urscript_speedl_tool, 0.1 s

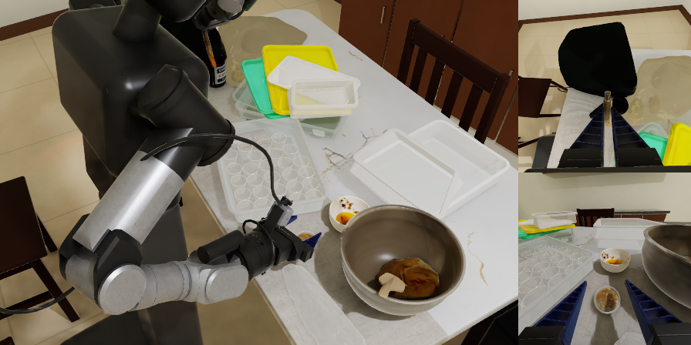R 104 899 744, 67 24 70, 72 0 -69, 72. L -171 755 1411, -40 71 58, 82 1 57, 14. Camera 978, 0 70 72, 100 1 0

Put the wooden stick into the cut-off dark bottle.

speedl(in_tool([0.000, 0.000, 0.000, 0.00, 0.00, 0.00]), a=5) # right
rq_move(74) # right
speedl(in_tool([0.021, 0.028, 0.013, 0.03, 0.11, 0.01]), a=5) # left
rq_move(255) # left
